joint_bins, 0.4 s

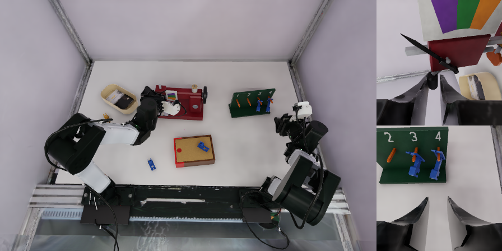R joints -34 68 15 33 -41 -12, 305 -392 116, 96 13 -25, 14 -99 0, 24. L joints -35 95 35 46 -29 84, 405 165 167, 98 -7 -19, -19 1 -98, 14. Camera -147 -22 874, 48 2 -88, 2 -100 -1

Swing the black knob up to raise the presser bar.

128 128 128 128 128 128 73 126 128 126 130 128 127 82
